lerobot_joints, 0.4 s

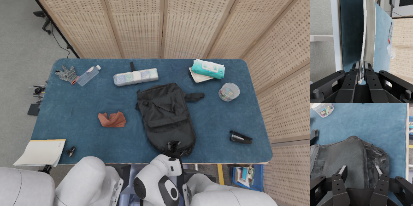R joints 6 -73 117 -171 63 125 76, 190 -128 55, 50 -54 -68, -87 -29 -40, 51. L joints 62 21 52 -157 -73 101 41, 43 541 62, 86 8 -49, 49 4 87, 7. Camera 134 2 851, 36 2 -93, 8 -100 0
{"right_j1.pos": 5.9, "right_j2.pos": -72.7, "right_j3.pos": 117.0, "right_j4.pos": -171.1, "right_j5.pos": 62.6, "right_j6.pos": 124.9, "right_j7.pos": 75.9, "right_grip.pos": 60, "left_j1.pos": 62.1, "left_j2.pos": 21.2, "left_j3.pos": 52.1, "left_j4.pos": -157.1, "left_j5.pos": -73.1, "left_j6.pos": 101.0, "left_j7.pos": 40.7, "left_grip.pos": 9}

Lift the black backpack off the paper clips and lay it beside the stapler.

{"right_j1.pos": 3.4, "right_j2.pos": -74.0, "right_j3.pos": 118.0, "right_j4.pos": -170.8, "right_j5.pos": 63.2, "right_j6.pos": 125.7, "right_j7.pos": 73.9, "right_grip.pos": 60, "left_j1.pos": 55.7, "left_j2.pos": 20.8, "left_j3.pos": 52.1, "left_j4.pos": -158.4, "left_j5.pos": -76.7, "left_j6.pos": 112.4, "left_j7.pos": 39.5, "left_grip.pos": 0}
